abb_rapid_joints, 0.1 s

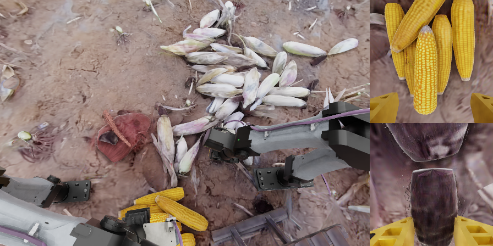R joints 68 92 36 -26 5 80, 106 -176 245, 13 10 -99, -21 -97 -12, 31. L joints -115 98 83 -67 -5 -30, -131 84 403, 2 -17 -99, -100 -9 -1, 63. Camera -81 -1 991, 41 -6 -91, -7 -100 4
T_ROB_R: MoveAbsJ [67.6,91.6,35.6,-25.8,5.2,80.2], vmax, fine, tool0;
T_ROB_R: g_MoveTo 31.3;
T_ROB_L: MoveAbsJ [-115.2,97.9,83.4,-67.3,-5.2,-29.5], vmax, fine, tool0;
T_ROB_L: g_MoveTo 63.1;

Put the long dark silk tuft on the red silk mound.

T_ROB_R: MoveAbsJ [70.3,83.8,44.6,-44.0,6.1,84.1], vmax, fine, tool0;
T_ROB_R: g_MoveTo 28.5;
T_ROB_L: g_MoveTo 63.6;
